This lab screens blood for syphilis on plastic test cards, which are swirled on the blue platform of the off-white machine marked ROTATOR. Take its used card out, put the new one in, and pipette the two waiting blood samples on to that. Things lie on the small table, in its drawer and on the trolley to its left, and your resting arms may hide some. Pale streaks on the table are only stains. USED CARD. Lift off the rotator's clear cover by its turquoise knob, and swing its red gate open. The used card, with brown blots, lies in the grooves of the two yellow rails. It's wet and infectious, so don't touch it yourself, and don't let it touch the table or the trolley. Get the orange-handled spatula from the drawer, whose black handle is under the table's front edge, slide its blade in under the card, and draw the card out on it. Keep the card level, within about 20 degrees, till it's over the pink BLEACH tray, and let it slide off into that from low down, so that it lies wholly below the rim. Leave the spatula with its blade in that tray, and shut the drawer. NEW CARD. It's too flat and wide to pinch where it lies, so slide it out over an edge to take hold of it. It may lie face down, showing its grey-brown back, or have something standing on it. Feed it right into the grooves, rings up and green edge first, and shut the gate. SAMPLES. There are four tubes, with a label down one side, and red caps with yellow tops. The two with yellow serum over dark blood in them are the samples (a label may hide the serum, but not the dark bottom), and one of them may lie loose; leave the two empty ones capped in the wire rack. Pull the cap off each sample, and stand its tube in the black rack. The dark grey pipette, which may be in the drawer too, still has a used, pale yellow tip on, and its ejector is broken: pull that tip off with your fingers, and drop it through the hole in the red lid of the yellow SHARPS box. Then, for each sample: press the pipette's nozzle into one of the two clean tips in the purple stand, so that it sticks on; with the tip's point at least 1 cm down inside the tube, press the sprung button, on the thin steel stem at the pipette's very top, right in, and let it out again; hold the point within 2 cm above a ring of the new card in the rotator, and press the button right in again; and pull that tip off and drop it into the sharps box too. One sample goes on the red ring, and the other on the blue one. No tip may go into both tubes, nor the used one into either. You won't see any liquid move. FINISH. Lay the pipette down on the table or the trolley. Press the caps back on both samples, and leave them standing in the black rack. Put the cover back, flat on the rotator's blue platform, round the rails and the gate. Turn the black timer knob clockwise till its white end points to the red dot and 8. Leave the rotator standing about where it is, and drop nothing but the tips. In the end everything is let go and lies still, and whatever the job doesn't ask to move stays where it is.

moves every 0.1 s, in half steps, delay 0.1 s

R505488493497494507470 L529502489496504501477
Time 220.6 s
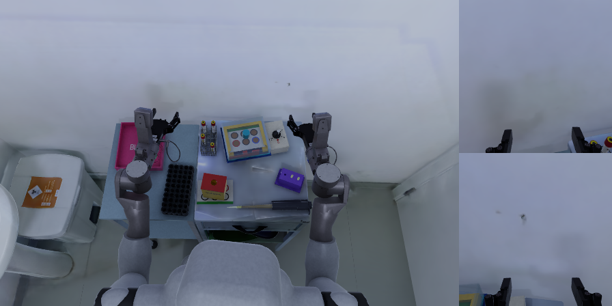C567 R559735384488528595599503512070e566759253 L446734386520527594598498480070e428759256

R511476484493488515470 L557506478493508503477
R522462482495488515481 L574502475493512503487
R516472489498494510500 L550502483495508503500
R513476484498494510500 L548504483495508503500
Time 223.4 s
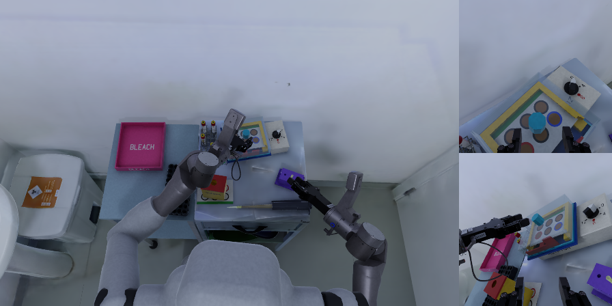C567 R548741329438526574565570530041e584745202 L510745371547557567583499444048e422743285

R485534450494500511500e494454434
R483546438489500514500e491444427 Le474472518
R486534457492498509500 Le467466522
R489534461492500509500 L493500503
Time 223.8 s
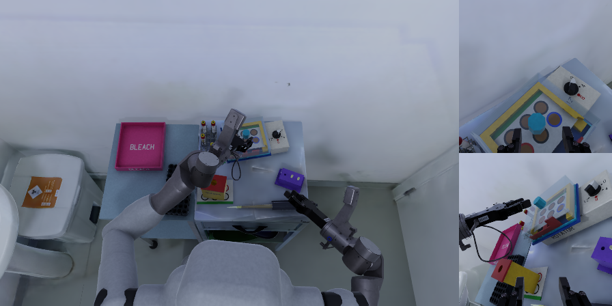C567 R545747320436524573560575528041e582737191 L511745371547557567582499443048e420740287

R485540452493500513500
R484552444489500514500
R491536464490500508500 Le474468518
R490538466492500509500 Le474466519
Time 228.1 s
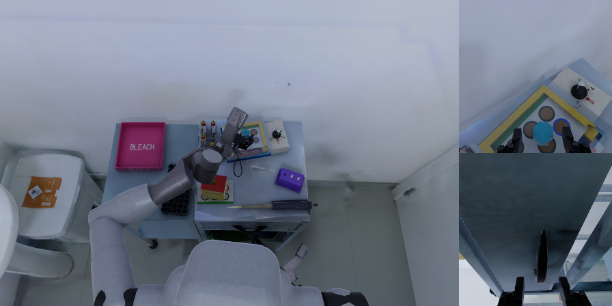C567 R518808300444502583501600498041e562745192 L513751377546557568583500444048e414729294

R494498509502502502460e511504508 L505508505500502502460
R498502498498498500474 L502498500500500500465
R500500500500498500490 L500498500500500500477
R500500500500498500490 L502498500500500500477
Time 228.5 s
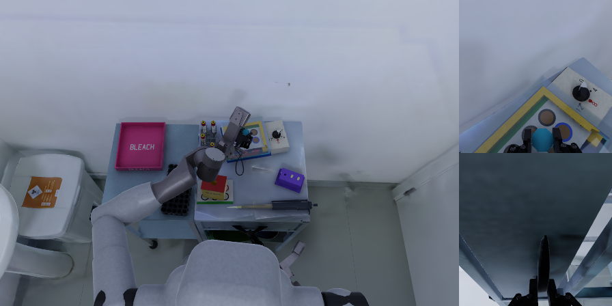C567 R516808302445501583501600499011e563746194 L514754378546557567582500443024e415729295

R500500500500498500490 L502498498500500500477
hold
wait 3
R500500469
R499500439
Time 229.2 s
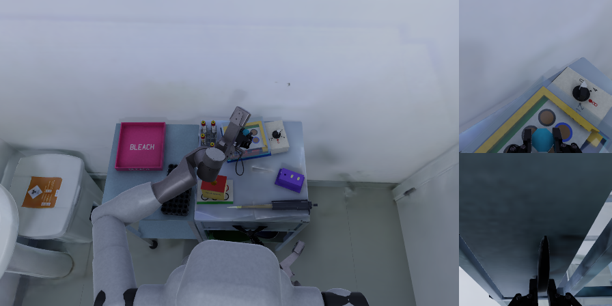C567 R516808301444501583501600499011e563746194 L514753378546558567582500443024e415729295

R500500445
R500500445 L500478500
R500500435 L500456500
R500500445e518478481 L501456504
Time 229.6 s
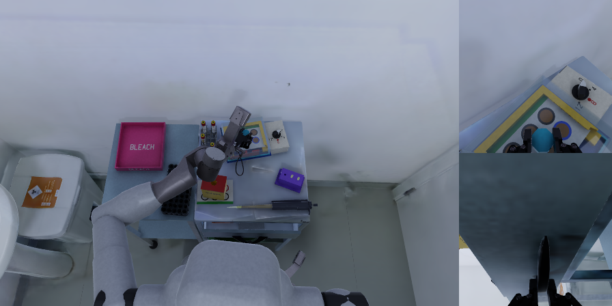C567 R516808291444501583501600499011e564742189 L514752377546559567582500443024e416728296

R500500447e517480483 L501452504
R500500435 L500448502
R500500445 L501454504
R500500447 L481454503
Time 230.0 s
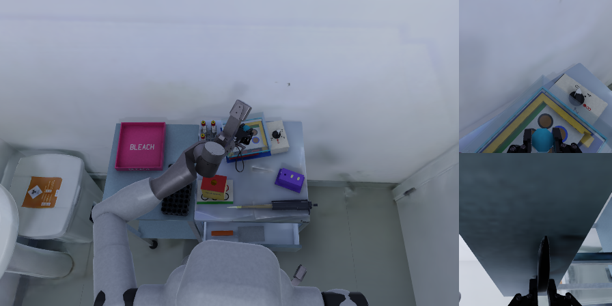C567 R516808279444501583501600499011e566737185 L514744378546558567582500443024e416726297

R500500437 L458452498
R500500445 L458456504504500499490
R501500453 L451478501
R501500451e514486490 L436498492500502500490
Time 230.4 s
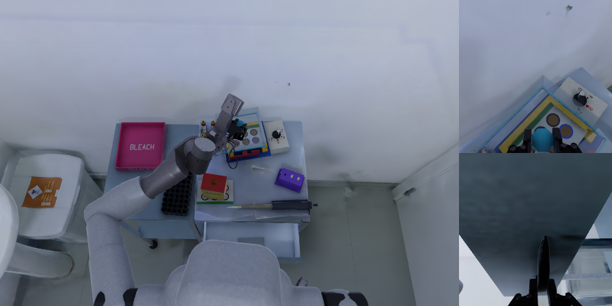C567 R515808269443501582501600499011e566734182 L507736377547558567582500443024e411724296

R501500443e516484491 L422504493500502500490e425476465
R499500461 L450502497e447476478
R501500484 L448502494
R501500496 L441500487502504500490
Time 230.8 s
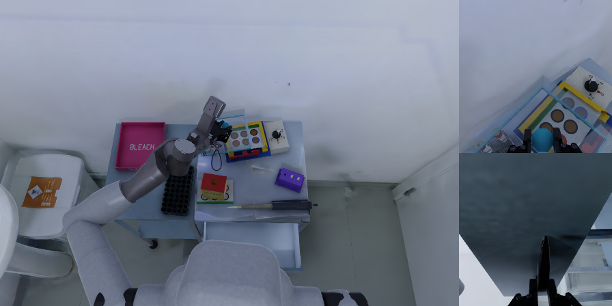C567 R515808262444501583501600499011e568732181 L496737375548558566581499441024e399720290

L423504487
L448502494
Re514500503 L451502491500500500490
Re516500503 L442502485
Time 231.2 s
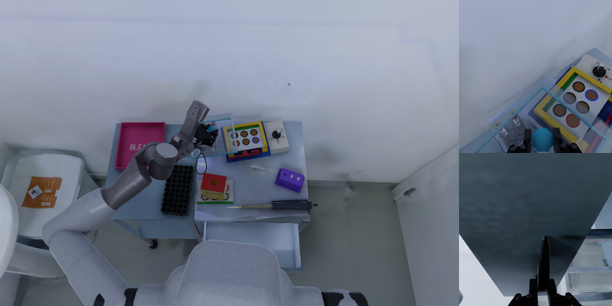C567 R515808261444501583501600499011e568732181 L485738372550558565580500440024e389717283

L421504487502500500490
L451502491
L451504489500502502490
L443504481
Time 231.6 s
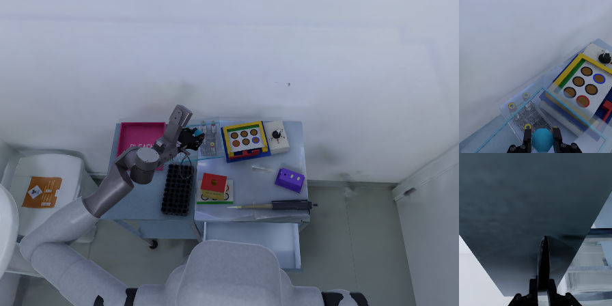C567 R515808261444502583501600499011e570732181 L474739369551558564578499438024e381713274

L422508483502500500490
L451506489
L452508485
L445508477500504500490
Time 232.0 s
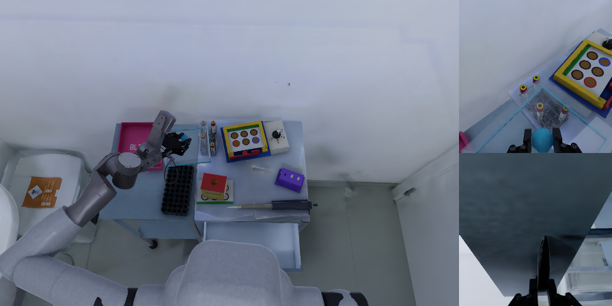C567 R515808261444501583501600499011e570732181 L463741365552557563577499437024e374707264

Re513500505 L427514476
Re515502505 L450510486
L453514481502502502490
L448516472
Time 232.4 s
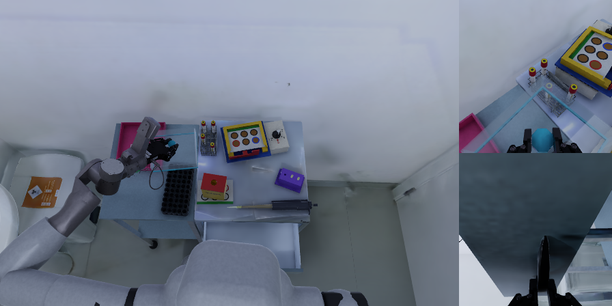C567 R515808261444501583500600498011e571732182 L452743361553557562576500435024e370700254

L429524468498502502490
L453516479
L453516477
L449518466502502500490
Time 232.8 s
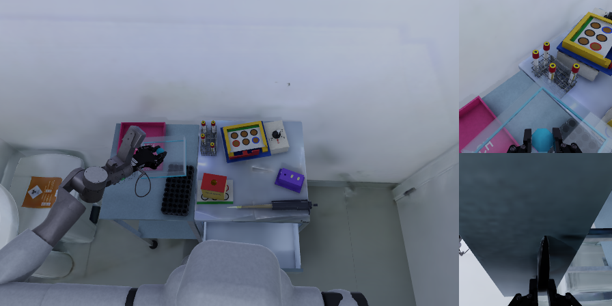C567 R515808261444501583500600499011e572732182 L442746356555557561574500433024e368692245

L436528459500504502490
L458520474
L456518473
Re513502505 L453516460500502500490
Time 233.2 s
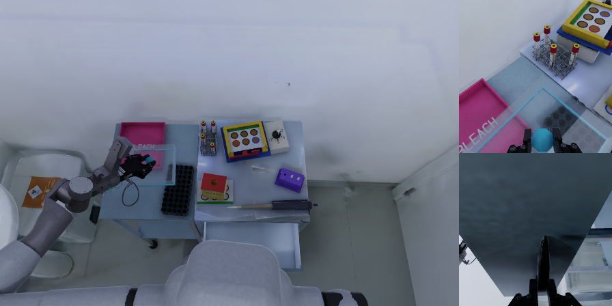C567 R515808261444501583500600499011e572732182 L433749349556557560573500431024e368684237

Re513502505 L440524452
L459518470
L461516468500502502490
L455514457
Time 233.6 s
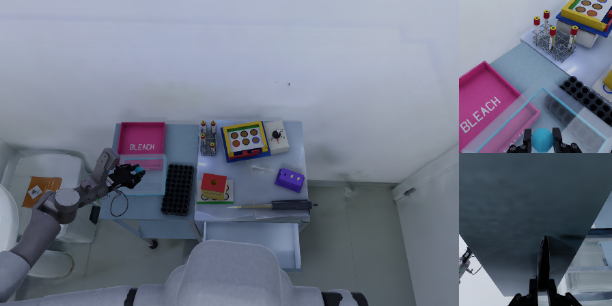C567 R515808261444501583501600499011e573732182 L425752341557557559572500430024e369676232

L440520450498500502490
L460514466
L464516467e509474494
L461520458500502500490
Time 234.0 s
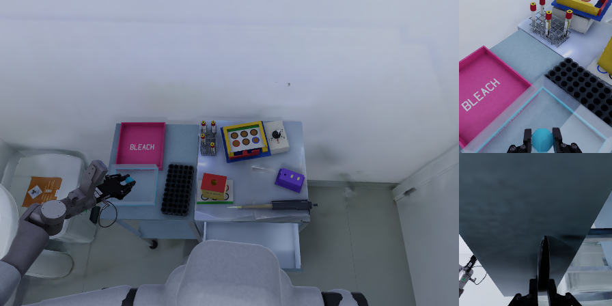C567 R515808261444501583501600499011e573732182 L418755334558557558570500429024e371670228

L454528453
L467520469
L484524487
Re511502504 L493530495
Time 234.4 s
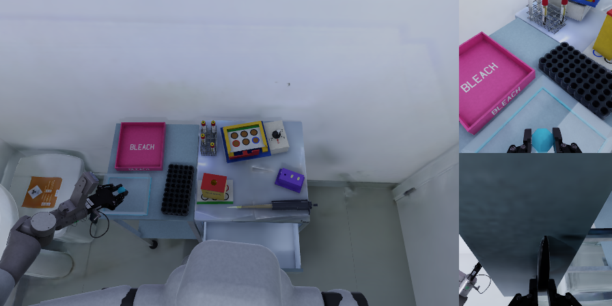C567 R515808261444501583501600499011e574732183 L411759327559558557570500428024e373667227

Re513502505 L496532497
L496520499
L498516500
L498516502
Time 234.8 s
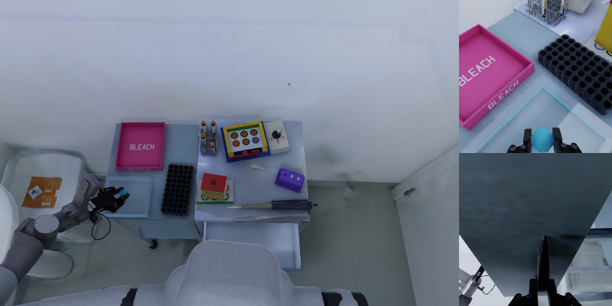C567 R515808261444502583500600498011e575732183 L411764326559558557570500428024e371669229

L498516500
L496514499
L496514499
L498516500
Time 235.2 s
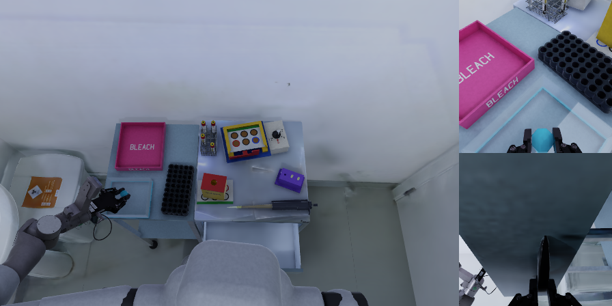C567 R515808261444501583500600499011e575732183 L411767326559558557570500428024e371671230

L498512500
L496506499
L496502499
hold
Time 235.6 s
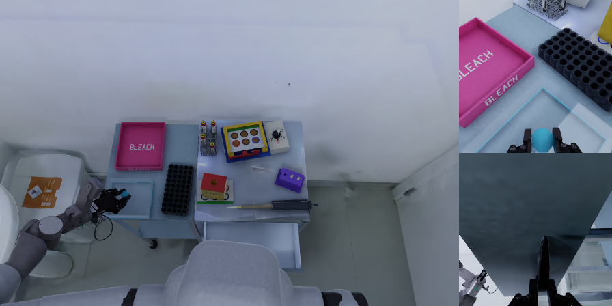C567 R515808261444501583500600499011e575732183 L411769326559558557570500428024e370672231

hold
hold
L498502500500500500521
L498502500500500500521
L498500500500500500517
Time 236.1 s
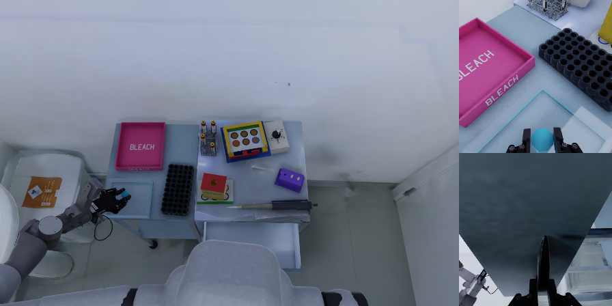C567 R515808261444501583501600499011e575732183 L411769326559557557570500428033e370672231

hold
hold
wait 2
L492458488500504500500
L484414477500506500500
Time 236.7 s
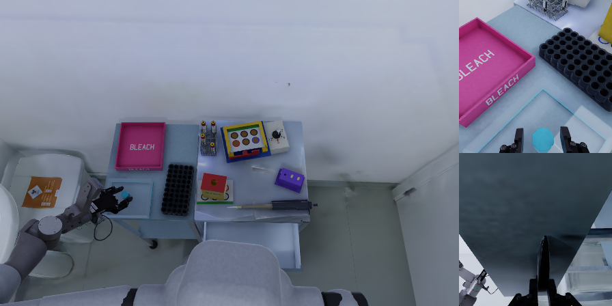C567 R515808261444501583501600499011e575732183 L411767325559557556569499428043e371672231

L512432500502514500524
L551474520502524500524
L566492527502526498515
L563490530502526498500
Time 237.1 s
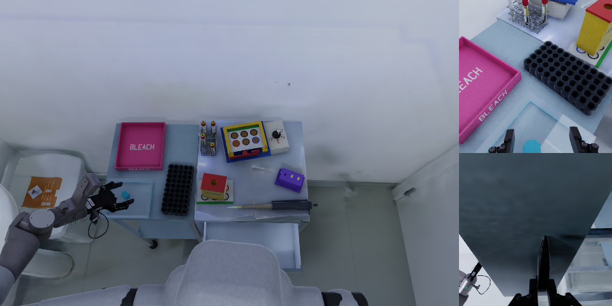C567 R515808261444501583501600499011e575732183 L416758325566558548560499420066e372669229

L566490529502528500500
L564488528502524500500
L566486527502524498500
L569484525502528498500
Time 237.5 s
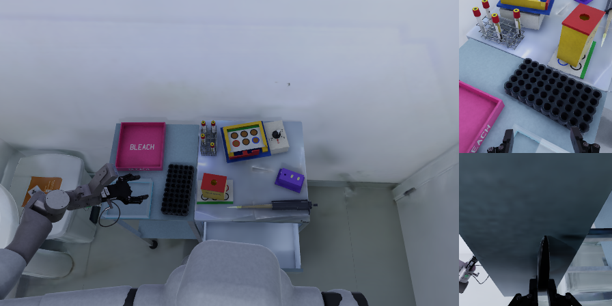C567 R515808261444501583501600499011e575732183 L429758329574558534544498410067e369679235

L565484524502526498500
L565480524504524501500
L569478521504526501500
L567476521502526498500
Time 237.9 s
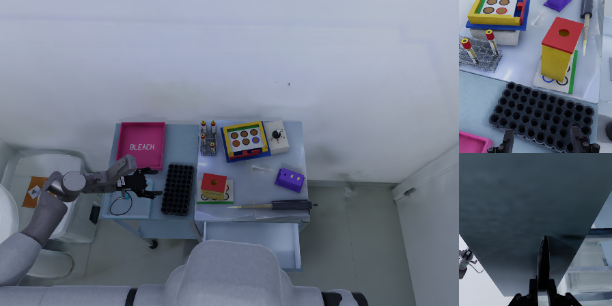C567 R515808261444501583501600499011e575732183 L442756332578559519525498403067e368691244

L566474517502524500500
L569470513504524503500
L570468509504526503500
L570468507504524503500
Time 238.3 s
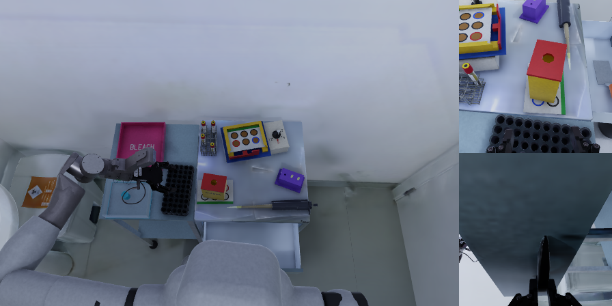C567 R515808261444501583501600499011e575732183 L456753334579561504507498400067e371702255

L564470506504522503500
L554474504504520503500
L544480506504514503500
L528486503502508500500
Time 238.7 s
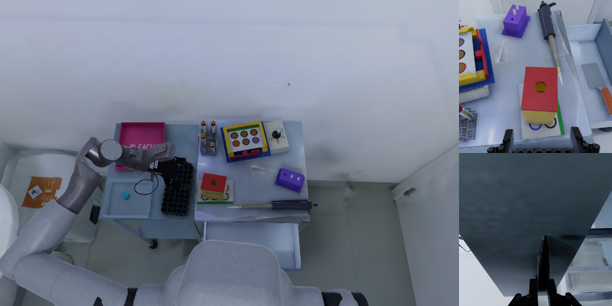C567 R515808261444501583501600499011e575732183 L467748335577563493492500400067e375708266

L520498502500506500500
L518506501500506502500e506490520
L520506500e505486517
L516506501502504502500
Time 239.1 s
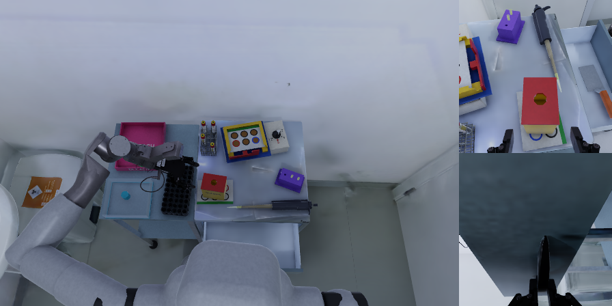C567 R515808261444501583501600499011e575732183 L472748335577563490487499401067e378709271

L514506501
L514504501
L512504500500504500500
L512504500
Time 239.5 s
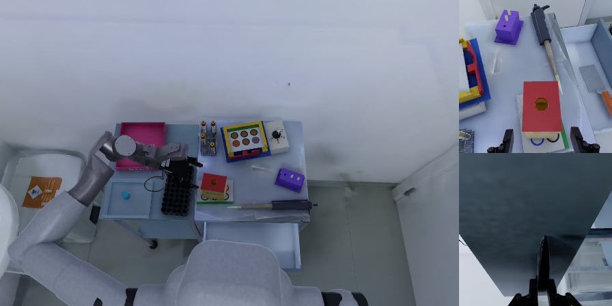C567 R515808261444501583501600499011e575732183 L475749335576564488485500401067e379708273

L508502501e500486508
Le497484504
hold
hold
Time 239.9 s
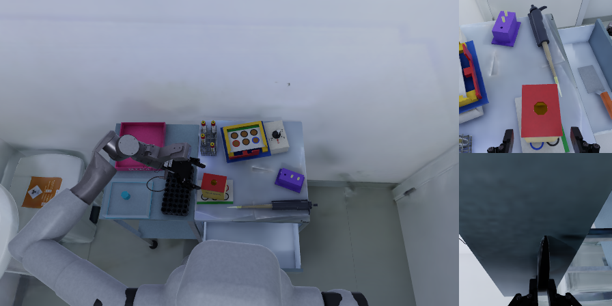C567 R515808261444501583501600499011e575732183 L476750334576564487483499401067e379707274

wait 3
L511518498
L521538496
L529548489
L531546488
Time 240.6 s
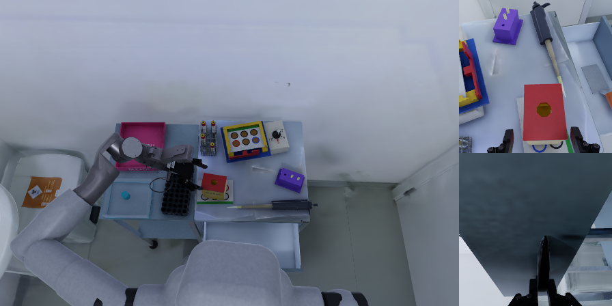C567 R515808261444501583501600499011e575732183 L478754335576564488484500401067e380709275

L533542488
L533542488
L520526492500502500460
L507510495500502500460e503496507
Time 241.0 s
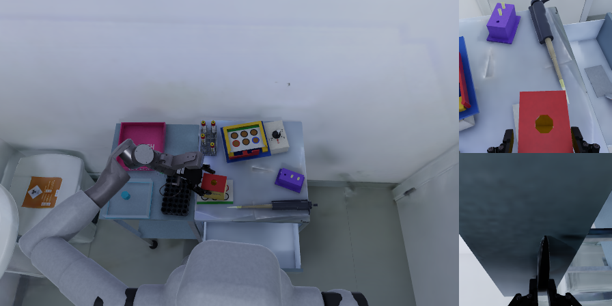C567 R515808261444501583501600499011e575732183 L484762333576564488484500401062e382712277

L502502500500500500460e499492504
L500502500500500502460
L500502500500500502460
L500472500
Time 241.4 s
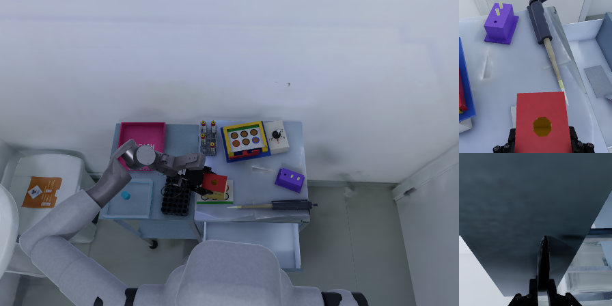C567 R515808261444501583501600499011e575732183 L485763333576564487483500401057e382711277

L500444500
L489436526500486498490
L474448550503472496490
L477472536502480498490
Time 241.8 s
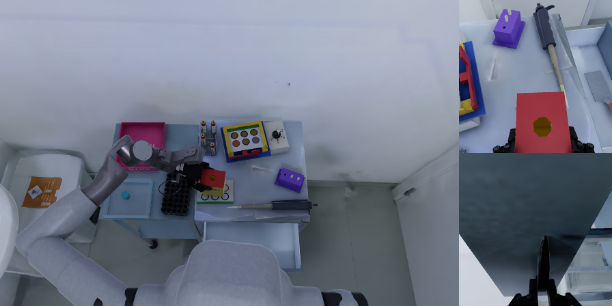C567 R515808261444501583501600499011e575732183 L483755336576565492491499400057e381709277

L477478534502482498490
L471478547500472498490
L472480541500476500490
L473482538500478500490
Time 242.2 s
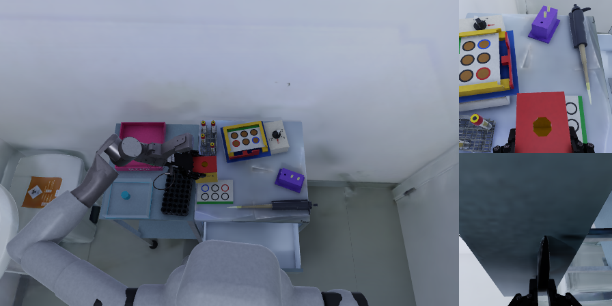C567 R515808261444501583501600499011e575732183 L476751345576565506509499400057e378707273

L466480549500472498490
L467482543502476498490
L466484540502478498490
L460484547500474500490
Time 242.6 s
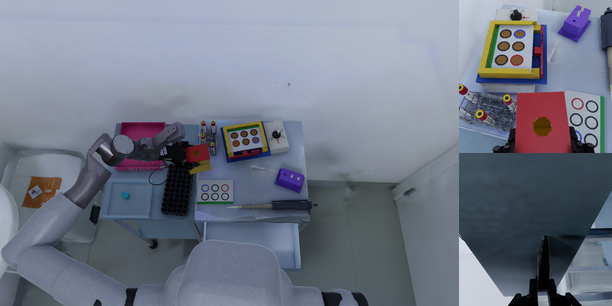C567 R515808261444501583501600499011e575732183 L470749353574565520526500403057e377706271

L463486544500476500490
L465488546502476498490
L459492553500472498490
L463494546500476498490
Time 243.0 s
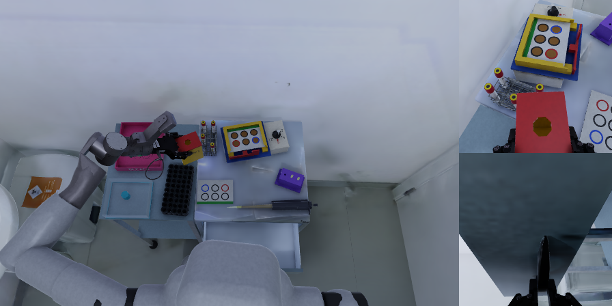C567 R515808261444501583501600499011e575732183 L462747363569565533544500410057e376706270

L466500549502476498490
L465506554500470500490
L473506546500476500490
L487512546500478498490
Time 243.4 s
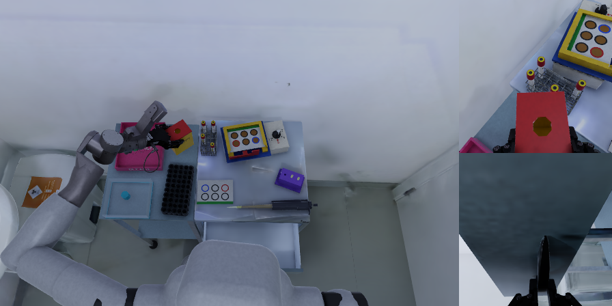C567 R515808261444501583501600499011e575732183 L453749374560565546561500421057e377707270

L490522553500474498490
L494522544500478498490
L503524525500486498490e517532509
L508526514500492498490e513528505
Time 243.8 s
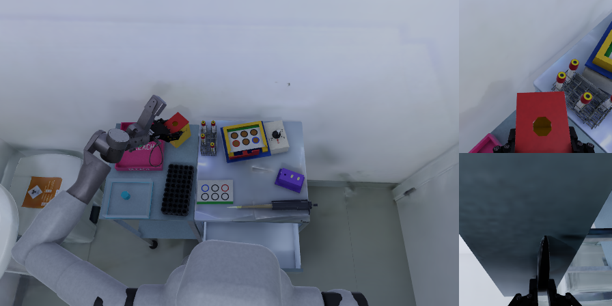C567 R515808261444501583501600499011e575732183 L450754383552565556573500432057e380711273

L509526508
L506518509502496498490
L503510507
L506508501
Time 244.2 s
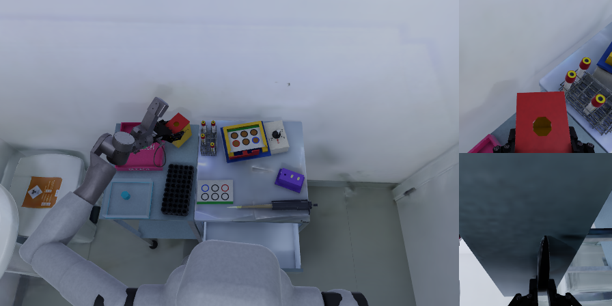C567 R515808261444501583501600499011e575732183 L451759385549565558576501435057e381715274

L506508501
L504512499
L504512501
L504510501
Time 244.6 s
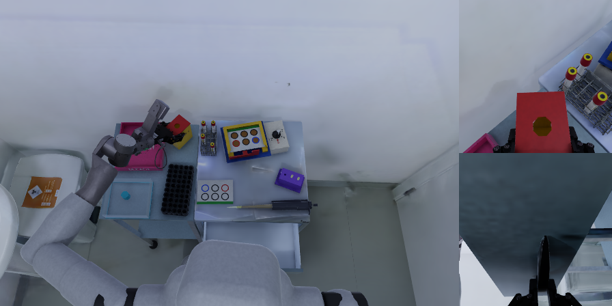C567 R515808261444501583501600499011e575732183 L451762385549565558576500435057e382716273

L504508501
L504502501
L504500501
L504500499
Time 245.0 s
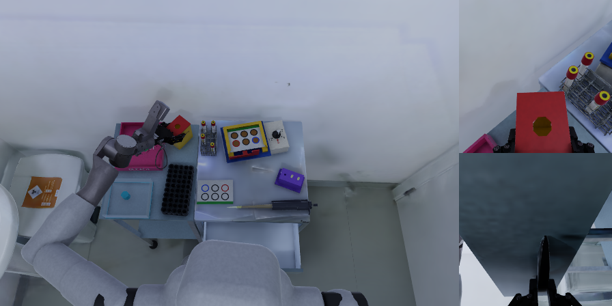C567 R515808261444501583501600499011e575732183 L451763385550564558576501435057e382716273

L504500499
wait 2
L502500500498502500514
L502500500498502500512
L502500500500500500510
hold
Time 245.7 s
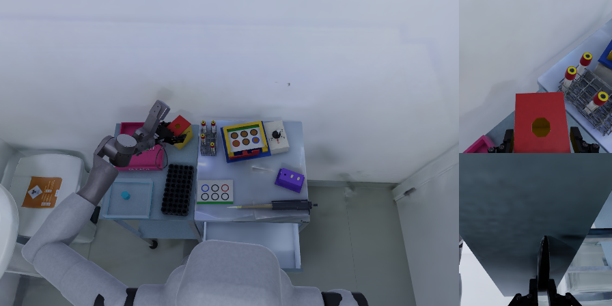C567 R515808261444501583501600499011e575732183 L451763385550564558576500435067e382716273

hold
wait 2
L485460483
L470422466
L491426464499510508460
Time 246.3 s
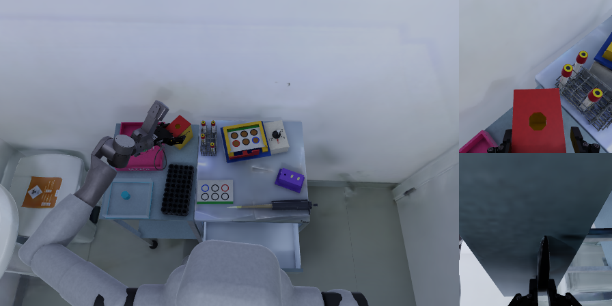C567 R515808261444501583501600499011e575732183 L450759382550565557576499435067e381715273

L521454463495520517460
L544484463492526519460
L549500465492528521464
L549516465492528523476
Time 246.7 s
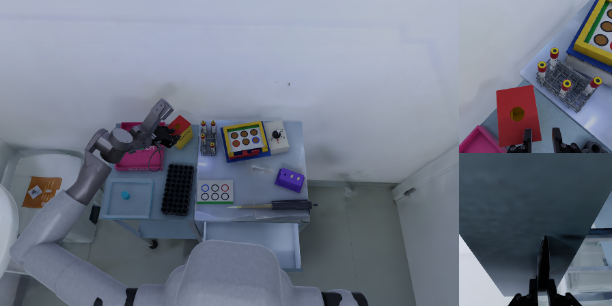C567 R515808261444501583501600499011e575732183 L454752374550574546565504424015e379709274

L551520465492528521493
L551528465490526522500
L549530465490526522500
L549532465492528523500
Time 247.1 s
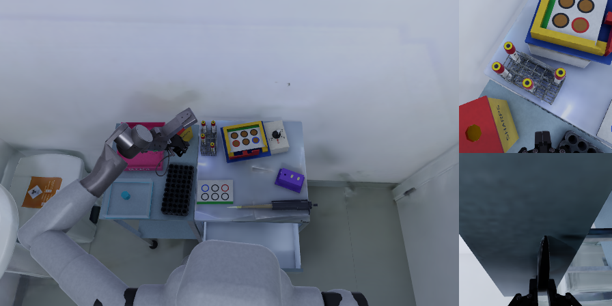C567 R515808261444501583501600499011e575732183 L464758366544584531548507412000e384706282

L545536466492528523500
L546536464490526522500
L543536465490526522500
L545534466492528523500
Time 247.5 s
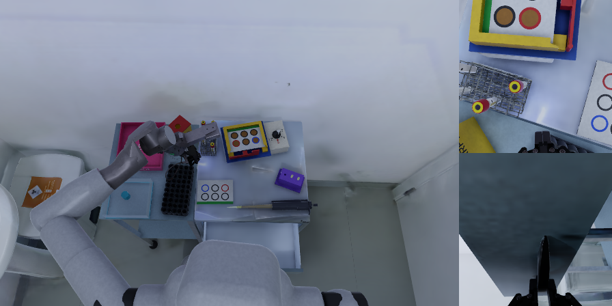C567 R515808261444501583501600499011e575732183 L473766358535592516529506404000e392702292

L543534465491528525500e555462551
L541530467492524523500e559462546
L532524473494520519500
L524520480495518515500
